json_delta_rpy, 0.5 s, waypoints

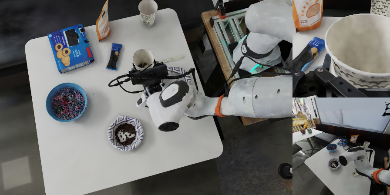R 484 -54 131, 2 -91 -41, -100 -3 0, 82. Camera 590 391 1126, -7 -28 -96, -97 26 0

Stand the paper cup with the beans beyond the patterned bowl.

{"arm": {"position": {"x": 21.0, "y": 68.5, "z": -22.9}, "rotation": {"roll": 1.4, "pitch": 0.0, "yaw": -1.1}}}
